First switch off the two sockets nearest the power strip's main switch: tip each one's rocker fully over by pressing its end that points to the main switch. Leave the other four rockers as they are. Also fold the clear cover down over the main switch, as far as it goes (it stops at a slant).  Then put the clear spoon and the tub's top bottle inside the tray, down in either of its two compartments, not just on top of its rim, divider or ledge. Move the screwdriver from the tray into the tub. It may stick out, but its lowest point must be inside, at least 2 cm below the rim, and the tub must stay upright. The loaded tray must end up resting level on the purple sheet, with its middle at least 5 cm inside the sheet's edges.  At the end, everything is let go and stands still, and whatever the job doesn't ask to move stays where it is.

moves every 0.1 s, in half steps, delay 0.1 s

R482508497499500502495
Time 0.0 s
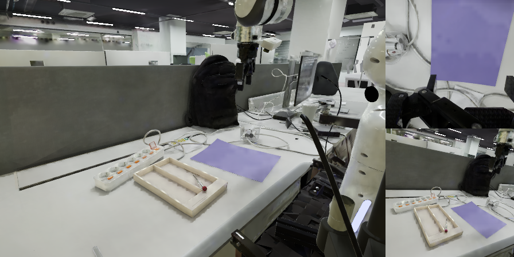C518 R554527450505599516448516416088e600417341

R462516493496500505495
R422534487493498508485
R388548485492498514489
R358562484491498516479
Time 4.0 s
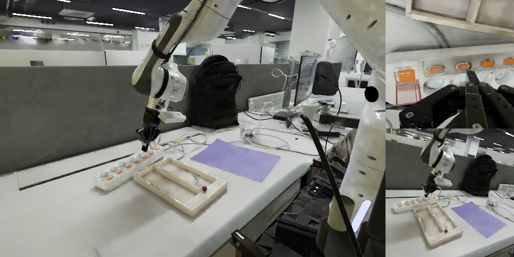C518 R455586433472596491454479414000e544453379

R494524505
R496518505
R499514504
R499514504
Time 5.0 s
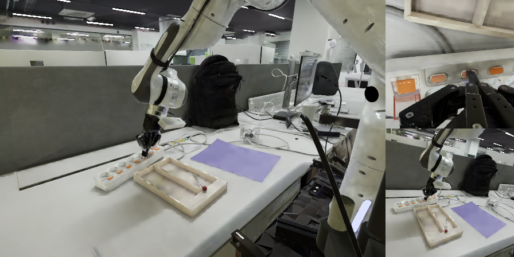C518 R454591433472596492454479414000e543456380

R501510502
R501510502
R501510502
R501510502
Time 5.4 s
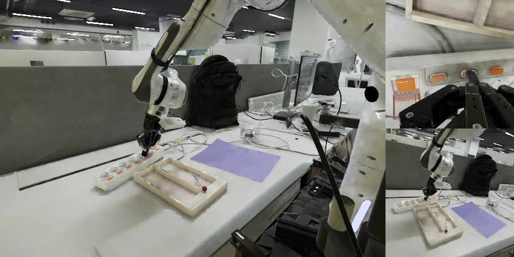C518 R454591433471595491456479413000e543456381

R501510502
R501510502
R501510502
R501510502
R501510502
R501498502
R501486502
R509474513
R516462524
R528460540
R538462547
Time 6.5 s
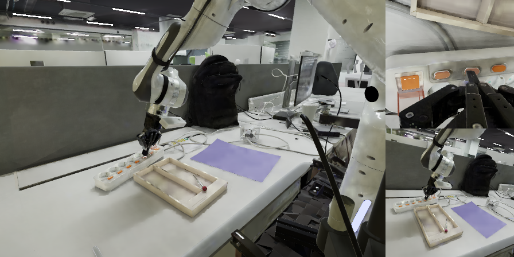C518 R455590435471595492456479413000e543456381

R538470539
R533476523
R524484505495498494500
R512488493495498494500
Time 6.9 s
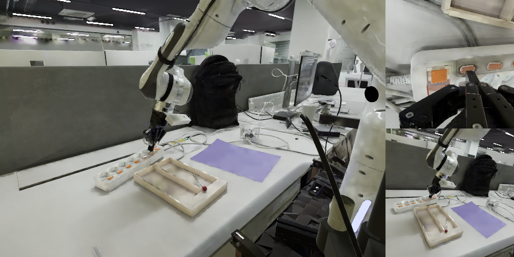C518 R459589443470595493455480413000e546456384

R507494490497496495500
R507498492497496495500
R507500492
R506502494
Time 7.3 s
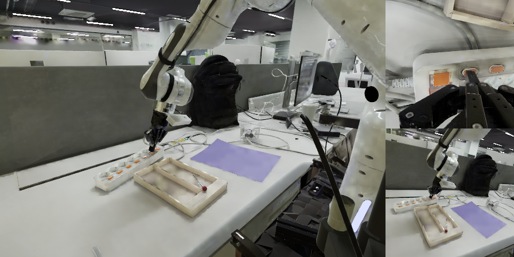C518 R459590443470595493455479413000e546456384

R506502494
R506504494
R506508494
R506510494
R506510494
R506510494
R506510494
R506510494
R506510494
R506510494
R506510494
R506510494
R506510494
R506510494
R506510494
R506510494
R506510494
R506496494
R506482494
R489468509502500492500
R474456523510502486500
R454452534516504482500
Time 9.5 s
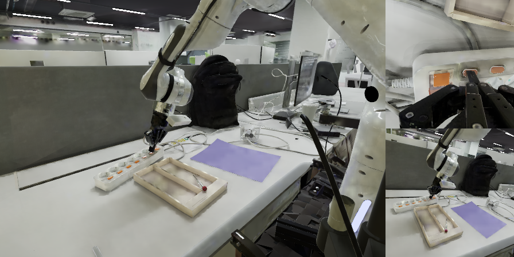C518 R459589443471595493456480413000e545457384

R441454536519506479500
R447468544519506479500
R460480557522506477500
R487490565516506482500
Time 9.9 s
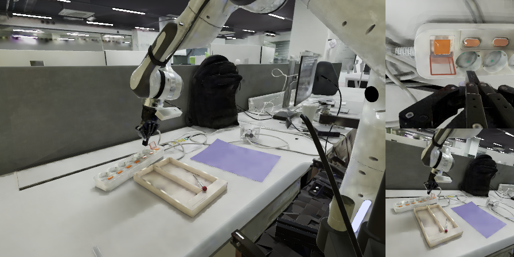C518 R451585448478597502454491412000e540460380

R507494567510506486500
R523494547505506491500
R531490528502504492500
R534484506500504494500
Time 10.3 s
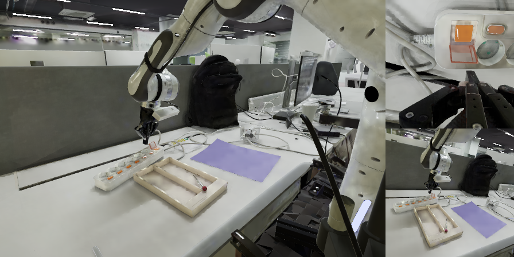C518 R451587456482598507452498412000e537465380

R535478494502502494500
R540474485
R546468479
R551462476
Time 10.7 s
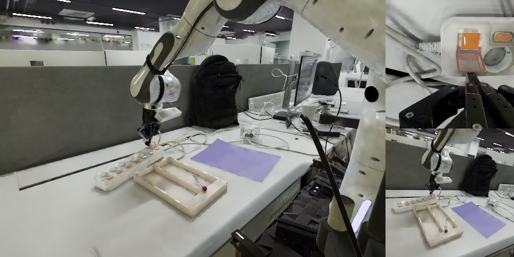C518 R453589456483598507451498413000e537465381

R552456474
R552454472
R553456470
R550458471
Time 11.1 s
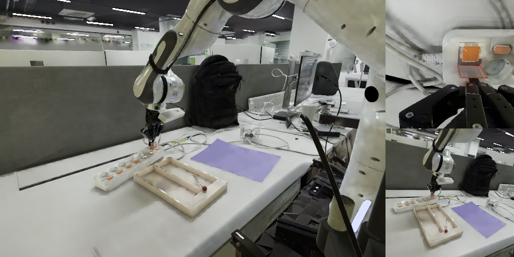C518 R457589455484598507451498413000e538462380

R547460470
R542462473
R539464474
R532464476
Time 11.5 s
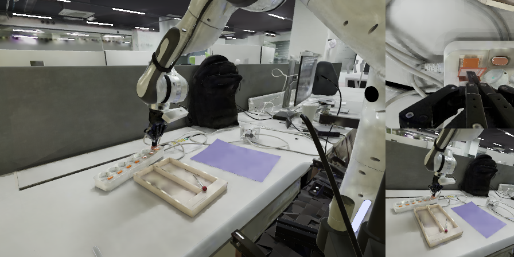C518 R461588453484598508451499413000e540459379

R530466478
R525468478
R523468480
R522470482
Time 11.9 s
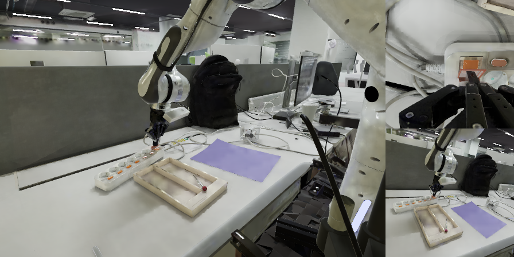C518 R462587453484598508451499413000e540457378

R522470482
R520472483
R517476486
R511484491
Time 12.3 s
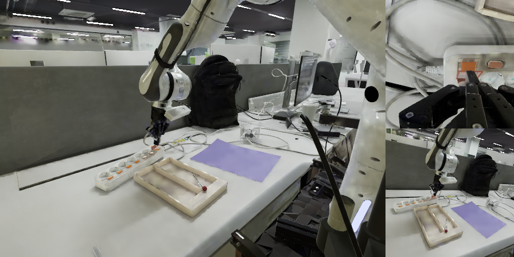C518 R464585451484598508451499413000e542455377

R507494496
hold
R499506504
R496506505
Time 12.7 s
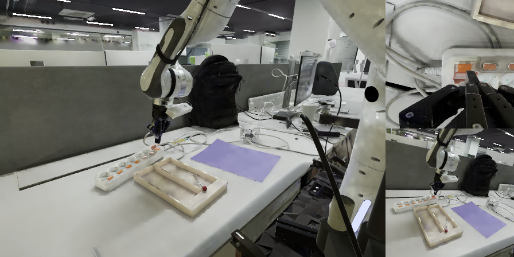C518 R465583449484598508452499412000e543452376

R496504507
R496504507
R496504507
R496504507
R496504505
R496506505
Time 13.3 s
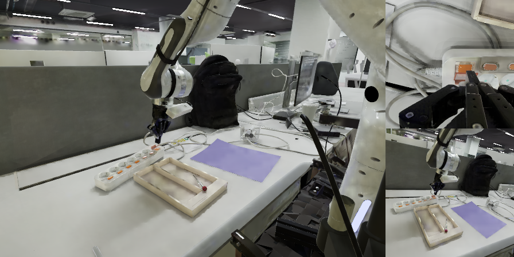C518 R465583450485598508451499413000e543452376

R494506505
R495484503
R495460503
R492438477498502499514
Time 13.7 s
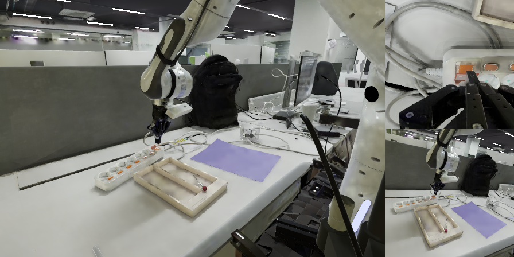C518 R465583450485598509451500413000e543452376

R495424448497504497500
R497430393493508496507
R504444349490512493500
R512460316488516490504
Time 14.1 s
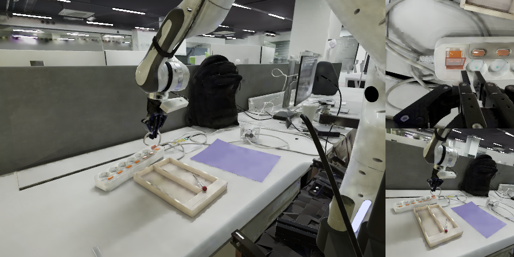C518 R460576445484598510449501414012e543448371

R519468301489516488506
R523474300489516488511
R526478303488516490506
R529484310488516490511
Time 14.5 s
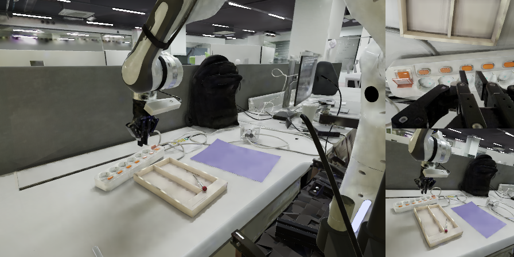C518 R457573417489599508442500419021e543442359

R527490314490516491505
R526496318490516491500
R524502319492516491500
R521508322492514491500
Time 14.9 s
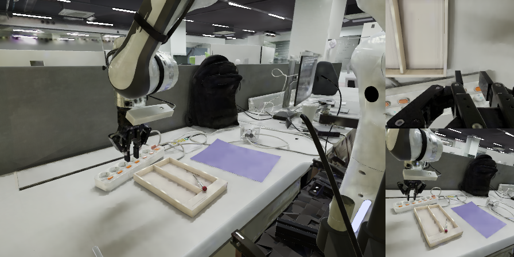C518 R455574389492600505436499424029e545438348

R520512324492514491500
R517516327492514491500
R515520327492512491500
R512522338494512492500
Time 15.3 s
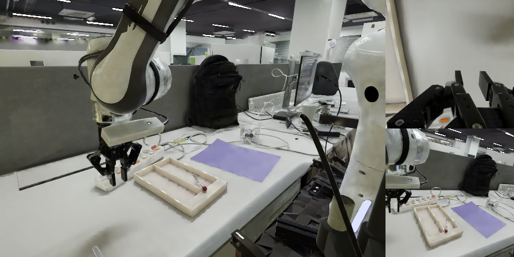C518 R455578362495600503430499428029e544437339

R510528350494510492500
R512524386496508493500
R508520419496506493500
R505512457497504495500
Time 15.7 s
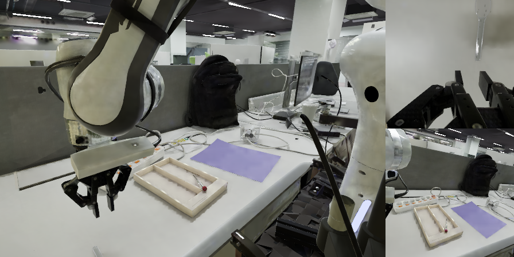C518 R455581339498600501427499432029e543438331

R501504482497502495500
R502500494
R501498496
R503498497
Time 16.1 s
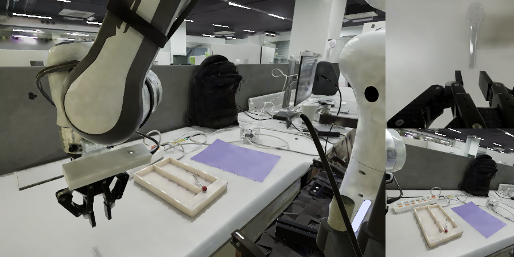C518 R455583336498600501426499433029e543439330

R503498497
R505500497
R503500497
hold
hold
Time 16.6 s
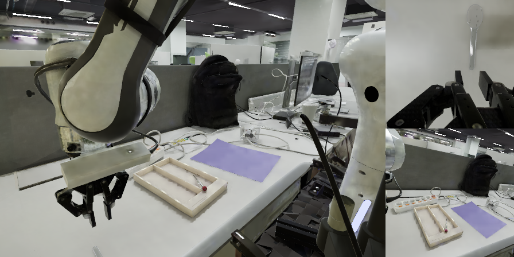C518 R455582336500600501426500433029e543439330

hold
hold
hold
hold
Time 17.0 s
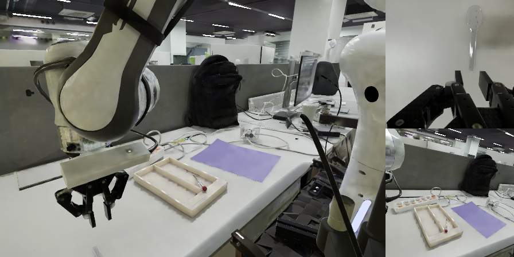C518 R455582336500600500426500433029e542439330

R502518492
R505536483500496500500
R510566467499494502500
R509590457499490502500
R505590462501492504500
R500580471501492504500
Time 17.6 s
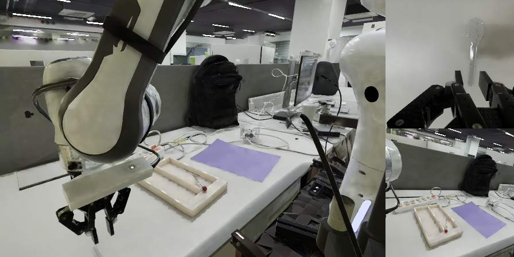C518 R458591330502600500428501431029e539443329

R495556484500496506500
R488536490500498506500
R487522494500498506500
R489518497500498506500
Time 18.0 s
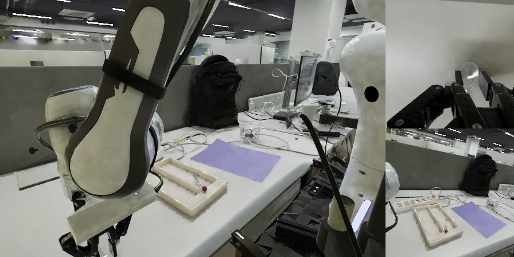C518 R459600327503600500430502429029e534448328

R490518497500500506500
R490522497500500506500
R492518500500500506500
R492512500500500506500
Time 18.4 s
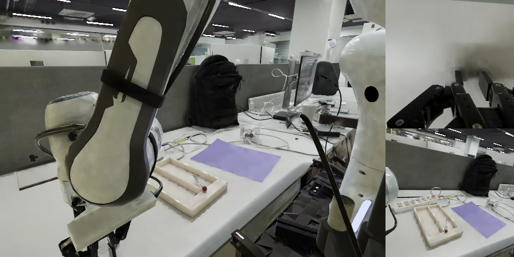C518 R459602327503600500430502429029e533450327

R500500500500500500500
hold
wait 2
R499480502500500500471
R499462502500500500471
